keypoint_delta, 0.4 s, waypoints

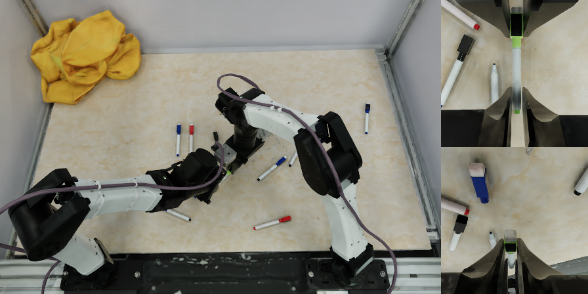R 7 925 447, -6 100 -7, 73 -1 -69, 12. L -45 923 392, 48 72 50, 73 0 -68, 8. Camera 975, -3 87 48, 100 3 0

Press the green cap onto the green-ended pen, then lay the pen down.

R488497486503498478485498496 L512486510503487515514487504
